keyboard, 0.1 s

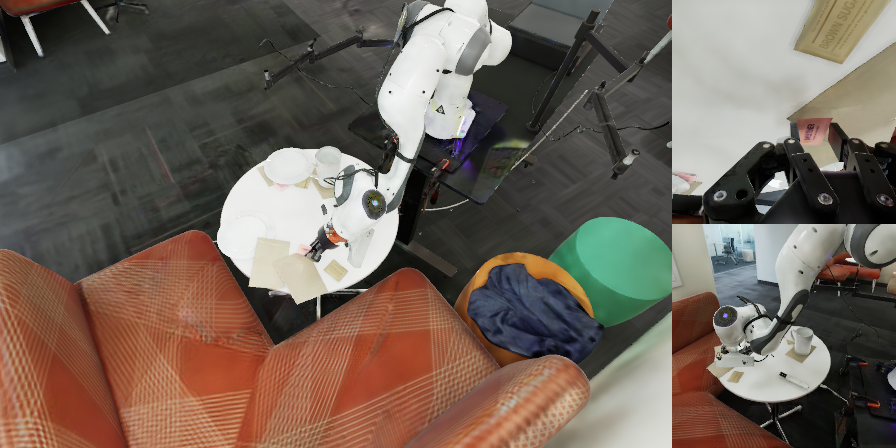R -80 977 565, -48 87 14, -36 -5 -93, 32. Camera 1027, -1 83 56, 100 1 0

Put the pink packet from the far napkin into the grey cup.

> d1 r6 w10 q2 l1 x32
